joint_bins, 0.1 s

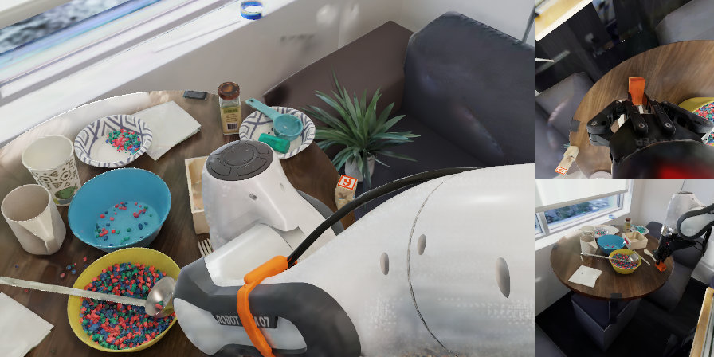R joints 3 -8 -7 -146 -2 138 25, 439 -29 52, -2 0 -100, 47 89 -1, 29. Camera 130 184 787, 53 -41 -74, -63 -78 -2

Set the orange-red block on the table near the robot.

128 129 128 127 128 130 128 0
